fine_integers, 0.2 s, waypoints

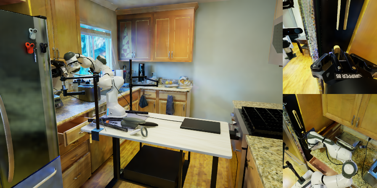R 315 499 414, 1 99 -17, 100 0 6, 25. Camera -934 1558 578, 36 -91 -20, -93 -37 0
31474,49865,41408,-13096,-13804,-11724,2477

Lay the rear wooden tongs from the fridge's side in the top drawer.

31044,47877,41526,-13132,-13848,-11646,17
